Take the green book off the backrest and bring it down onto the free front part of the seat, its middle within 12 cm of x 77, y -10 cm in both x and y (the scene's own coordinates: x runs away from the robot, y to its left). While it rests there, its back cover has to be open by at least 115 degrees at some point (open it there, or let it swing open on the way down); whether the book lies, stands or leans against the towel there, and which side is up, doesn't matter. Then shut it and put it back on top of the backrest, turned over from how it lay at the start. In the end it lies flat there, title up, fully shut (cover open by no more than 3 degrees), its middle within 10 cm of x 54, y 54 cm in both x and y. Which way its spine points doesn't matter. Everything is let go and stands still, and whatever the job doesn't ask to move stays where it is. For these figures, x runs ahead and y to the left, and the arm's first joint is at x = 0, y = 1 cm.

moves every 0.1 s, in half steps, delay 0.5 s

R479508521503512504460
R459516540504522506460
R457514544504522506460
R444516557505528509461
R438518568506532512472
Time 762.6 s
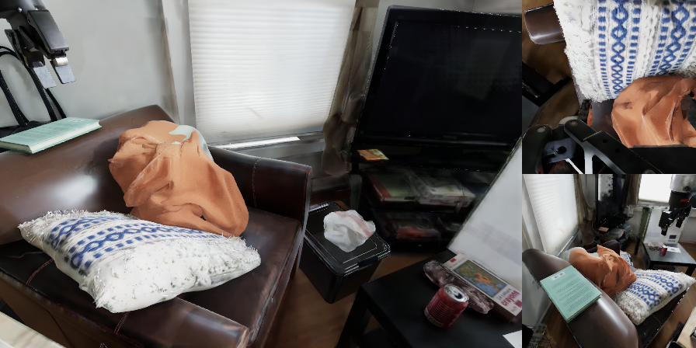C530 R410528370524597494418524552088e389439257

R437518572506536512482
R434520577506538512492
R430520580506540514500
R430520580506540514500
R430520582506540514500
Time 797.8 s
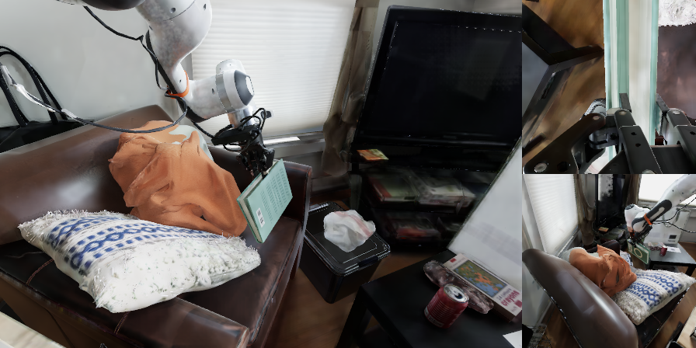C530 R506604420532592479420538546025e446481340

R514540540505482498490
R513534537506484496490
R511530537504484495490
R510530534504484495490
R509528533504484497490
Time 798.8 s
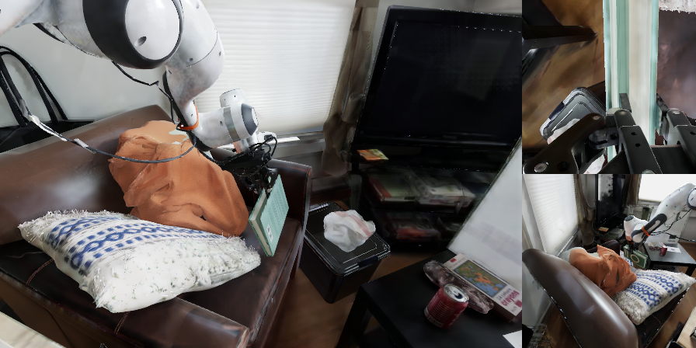C530 R510622425533593485413537532025e450495343

R504510529504490495490
R505506527504490495490
R505504527504492495490
R503504526504492497490
R502506523504492497490
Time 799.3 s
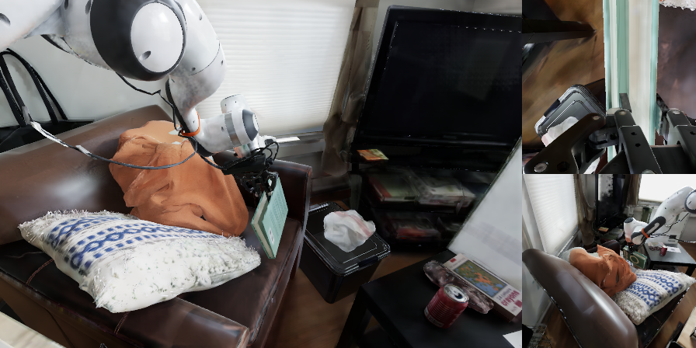C530 R510626426534593486412536529025e451499344

R499506515502494496490
R499504511
R498502504
hold
R501496498
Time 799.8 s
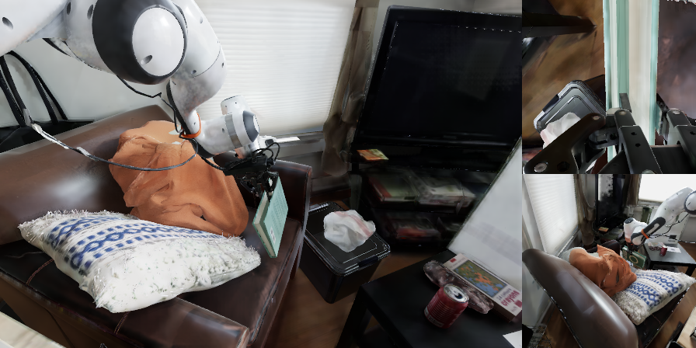C530 R511626428534593488411536528025e451500344

R502496496
R502498496
hold
hold
hold
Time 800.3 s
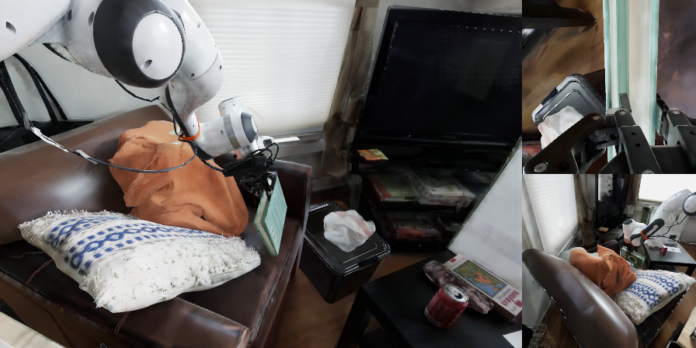C530 R511627430536593489411538525025e450501345

R496500500504502511490
R493500501506502520490
R488502503509502531490
R484504506511500541490
R483506507514500545490
R481508511515500547490
R479510512515500547490
R476512513513500546490
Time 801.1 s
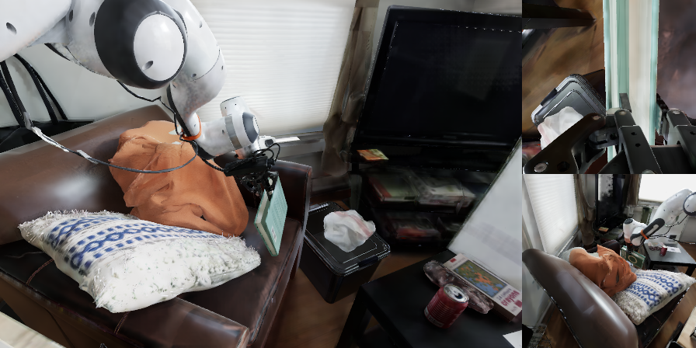C530 R511627429534594490410535526025e451501344

R475510515513500546490
R473508518512500544490
R475506519512500539490
R476504517510500534490
R473504518507500521490
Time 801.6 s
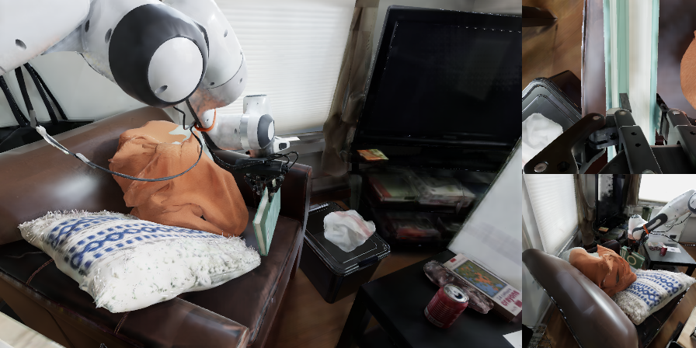C530 R510627429511599497405512528025e459503338

R469502518503500512490
R459500520499500502490
R452498521494502495490
R448498521493502488490
R450496516489502481490
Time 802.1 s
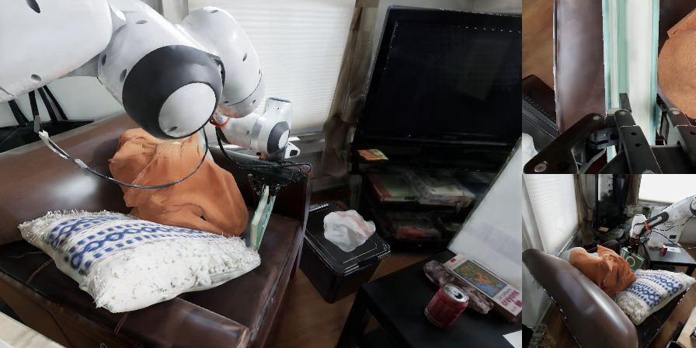C530 R509629430492600503404492528025e464508334

R455492511488502479490
R458488504486504478490
R467490500489504481490
R475494497492504485490
R485498495494504490490
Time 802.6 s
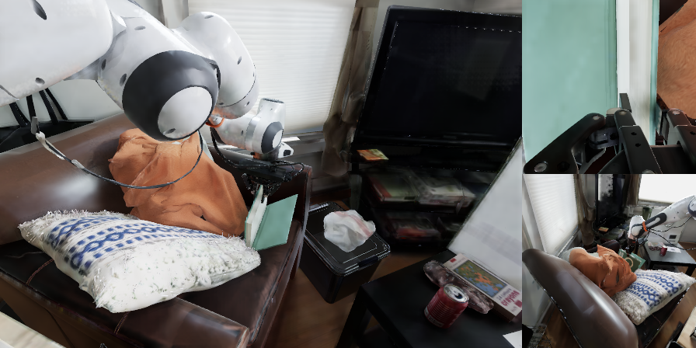C530 R503630433494600501404494527025e462509337

R493502492496504494490
R498502495
R499504497
R498506499
R498510504
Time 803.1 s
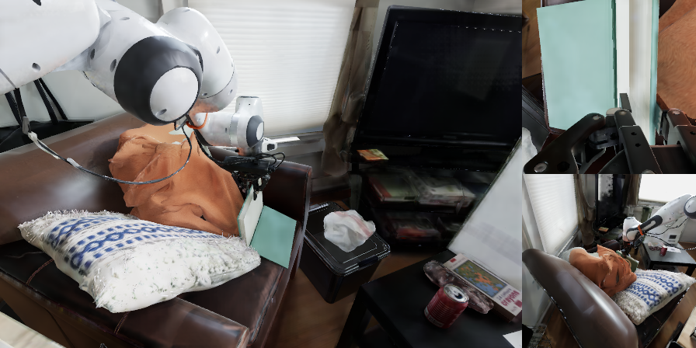C530 R497631437506600495404506526025e456508342

R499514506
R498516508
R499518511
R498518513
R500518513
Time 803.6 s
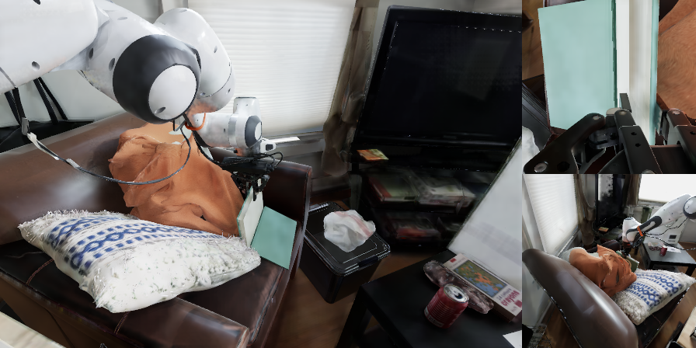C530 R497631437507600495404508526025e455508343

R500518513
R499518511
R499520511
R499522511
R499524511
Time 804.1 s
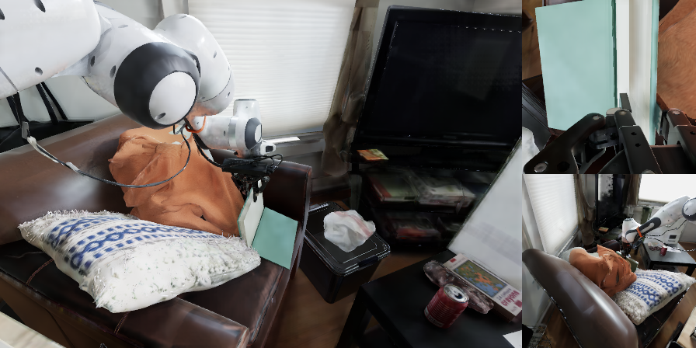C530 R497633437508600495404509526025e454510343

R499526511
R499526511
R497524507
R496522505
R495520502
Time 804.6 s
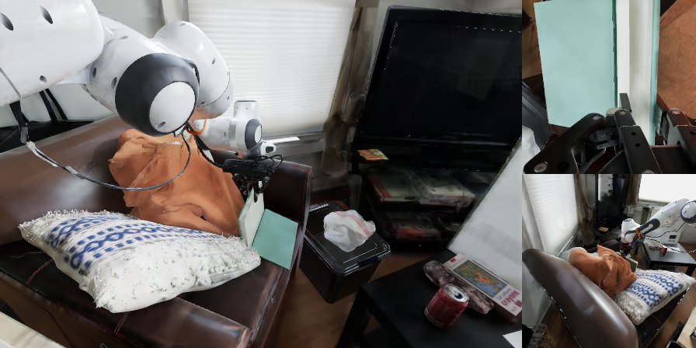C530 R498634439508600495404509527025e454513344

R494518499
R494518499
R492516498
R493516497
R494514495
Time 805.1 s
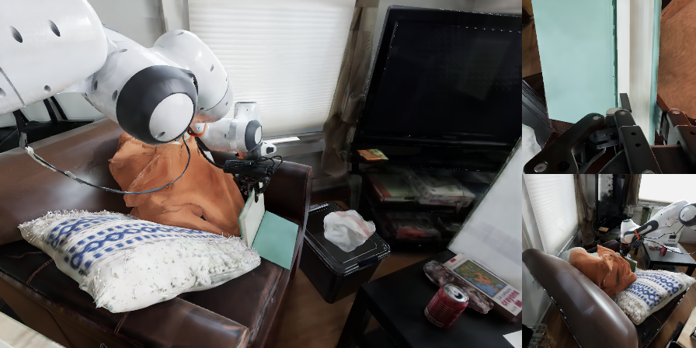C530 R499636440509599495404510528025e453517345

R492512494
R493512492
R493510492
R493510492
R493510492
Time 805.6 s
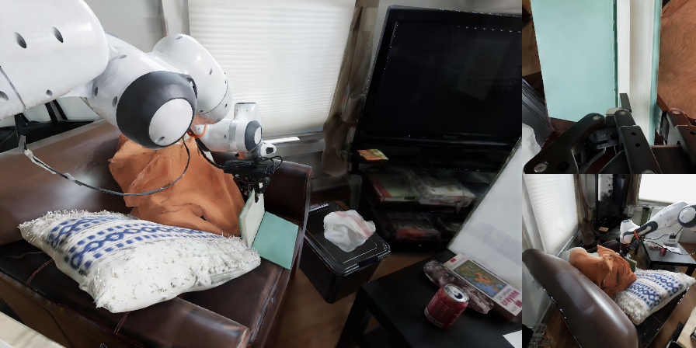C530 R499636441509599495404510527025e452518345

R487508494500502509514
R481508498500502513510
R475506501503502517510
R477500511507502519500
R483490516508502515500
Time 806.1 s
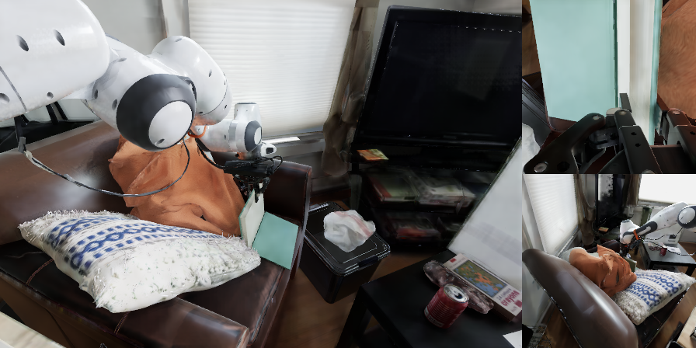C530 R499637441509599495404510527025e452519345

R487482518508502515500
R488480521507502517500
R489480519506502514500
R490480522508502515500
R488482521508502515500
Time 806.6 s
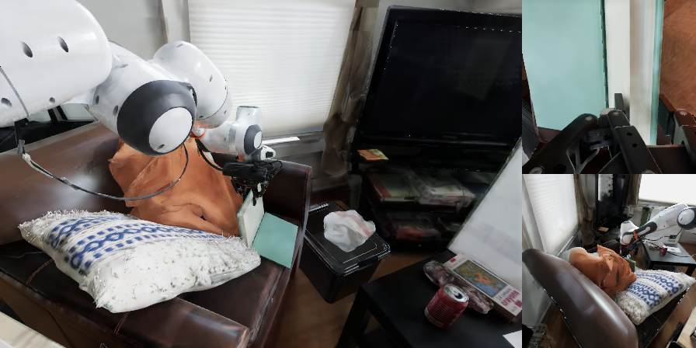C530 R495639440502600494404504528034e452521345

R493484519507500512500
R498484514507500508500
R499484515506502505500
R498484513505502504500
R498484513505502504500
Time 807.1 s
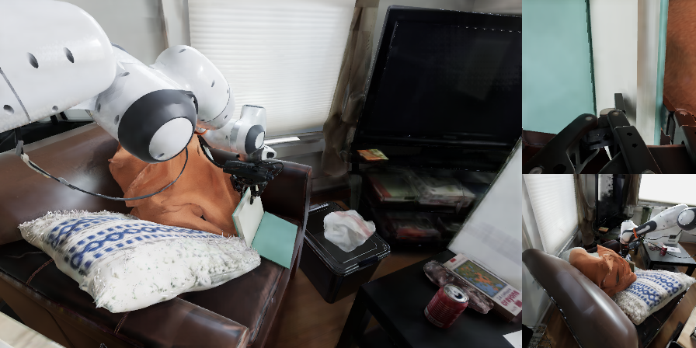C530 R493639442495600496404496528034e452523345

R498484513505502504500
R499486511
R499490506
R499494502
R500498500
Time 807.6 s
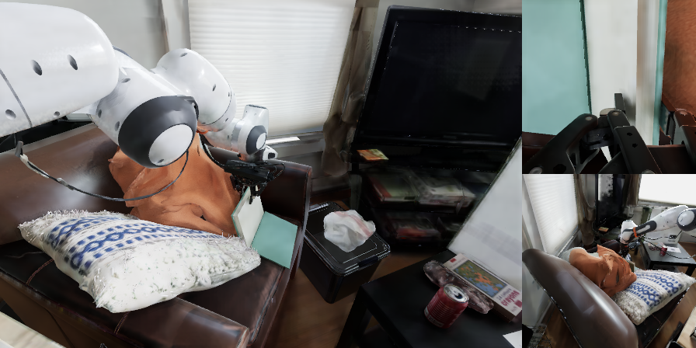C530 R492638442492600496404493528034e453524344

hold
hold
R500500496501500498513
R499500493501500498513
R497500488501498498509
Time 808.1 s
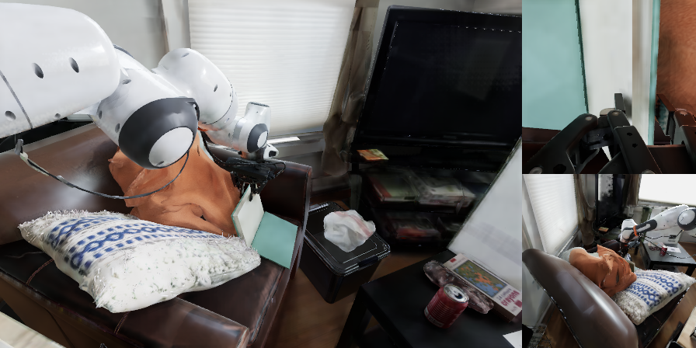C530 R492637444490599499405491529034e453524344

R497500483
R497498483
R496496480
R495492478
R496492480
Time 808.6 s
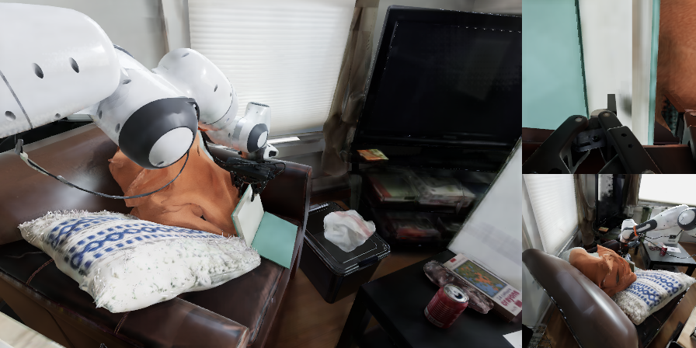C530 R492637444490599499405491529047e453524344

R496492480
R496490480
R497490483
R498492486
R499492488
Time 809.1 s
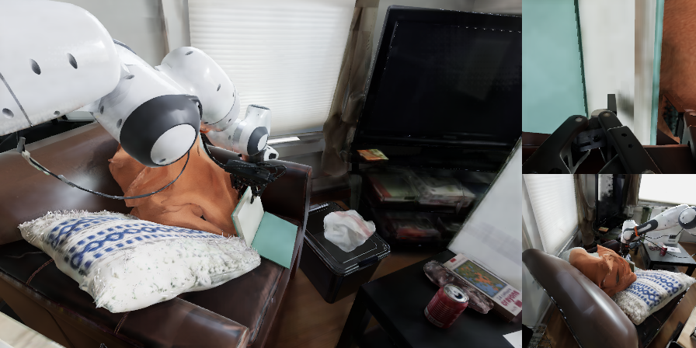C530 R492638442489599499405490528047e455522343

R501492489
R498496486
R493502483
R490510484
R490514489
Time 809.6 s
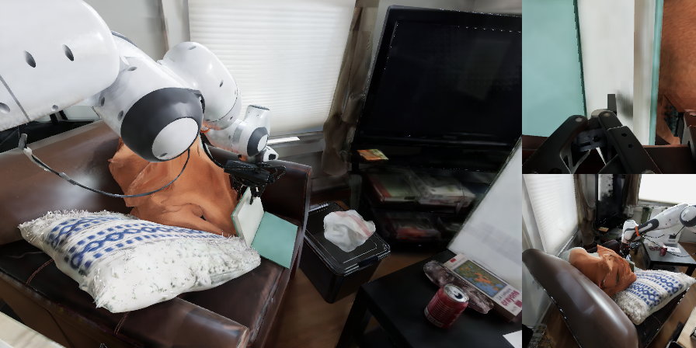C530 R491638441489599499405489528047e456520342

R495512493
R499508497
hold
R503498504
R502498505
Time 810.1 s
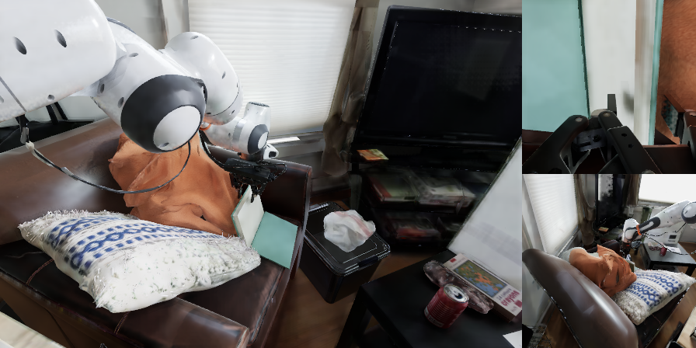C530 R491636440490600500404491528047e457516342

R502498505
R500500504
R500500504
hold
hold
hold
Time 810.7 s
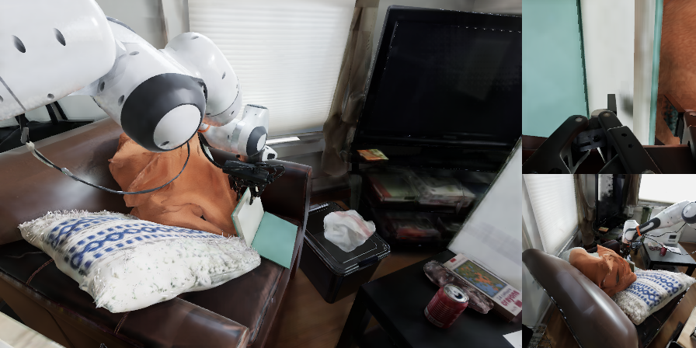C530 R491637439490600499404491528047e457516342

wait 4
R501504498
R500504500
R498504499
R498504499
R498504499
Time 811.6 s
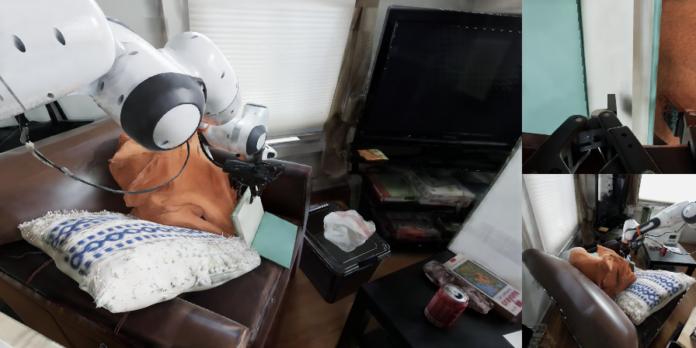C530 R491636440491600499404492528047e457516342

R507506499499500497500
R514506498497500492500
R521508499495498487500
R525508499494498484500
R517506502497498488500
R518506500497500488500
R521506497497500488500
R523506498497500488500
R525508499497498488500
R525508499497498488500
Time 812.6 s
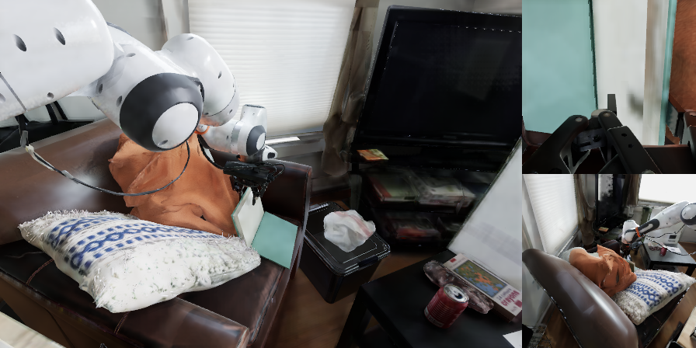C530 R494638439496600497404497527047e455517343

R523508498499498488500
R516506499499500493500
R511506501
R508504502
R507504499
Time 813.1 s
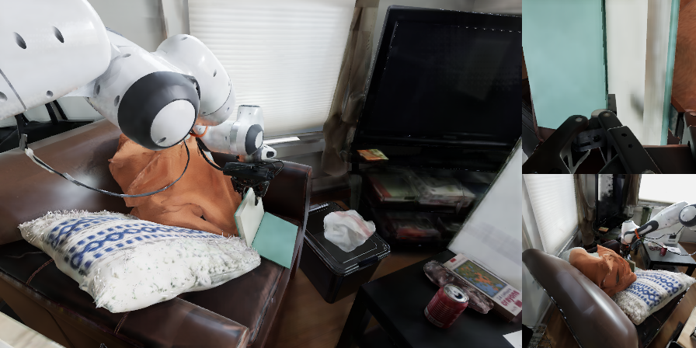C530 R496638439503600495404504527047e454518344

R505504498
R505502498
R503502499
hold
hold
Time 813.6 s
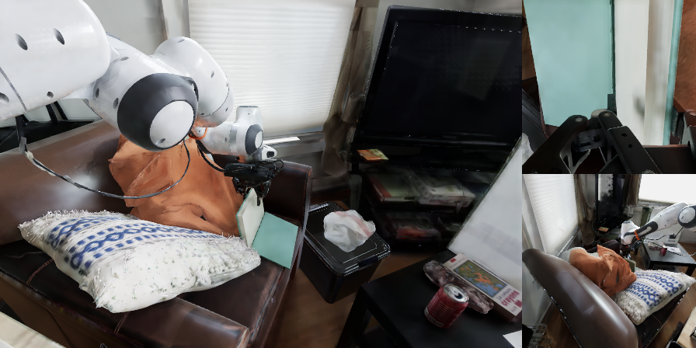C530 R498639439506600494404508527047e453519345

R502502501500500500460
R502500501500500500460
R500500500500500500460
R500500500500500500467
R500500500500500500476
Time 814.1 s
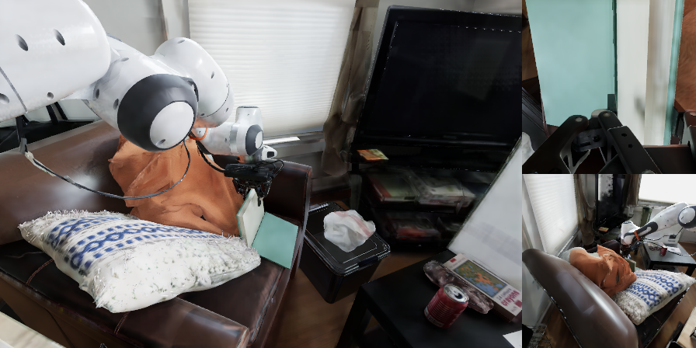C530 R499639439507600494404508527047e453519345

R498500499500500500476
R500500500500500500476
hold
hold
hold
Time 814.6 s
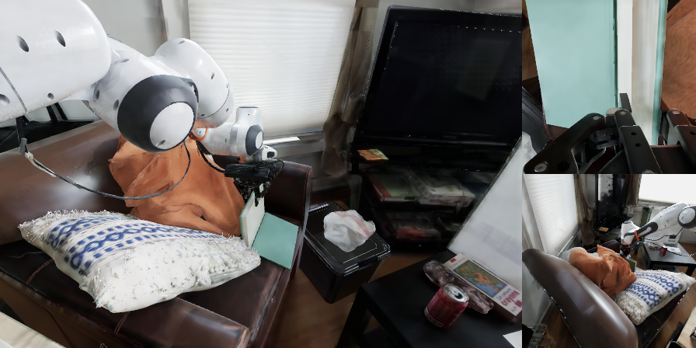C530 R499639439507600494404509527025e453519345

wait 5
R507480499504500502490
R517460497505502504490
R529430494507502508490
R540400490510504511490
R541370484512504517490
R534350476510502520490
R519332460508500524490
R505324449507500528490
R487362454505498522490
R479360448504496524490
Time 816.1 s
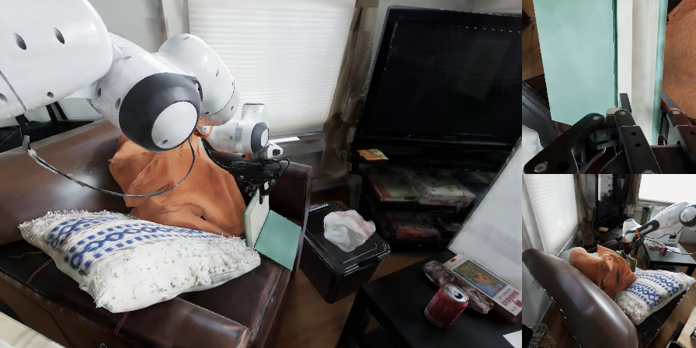C530 R504634439506600497405507530025e455517343

R474356443505496527490
R466340437508496535490
R469368445508496529490
R464358441509496531490
R448356437513496537490
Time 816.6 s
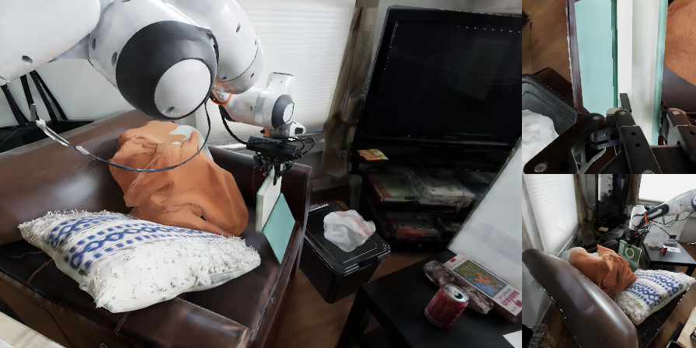C530 R514611435497600503406496535025e463502334

R430342433516494545490
R439372446514494536490
R433372441515492538490
R423372443517492544490
R407360440522494551490
